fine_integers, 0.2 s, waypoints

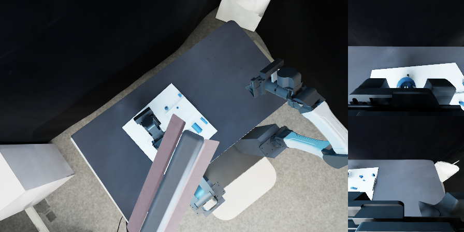R 332 -255 231, 74 -2 -67, -2 -100 0, 74. L 527 237 60, 74 -1 -67, -2 -100 0, 30. Camera 355 200 1075, 10 -8 -99, -62 -78 0
33218,-25546,23128,28632,-336,12629,7400,52746,23727,6011,28614,-227,12737,2982

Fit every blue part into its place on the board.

33204,-25540,23059,28650,-342,12597,7400,52764,23723,3667,28842,-37,12099,0
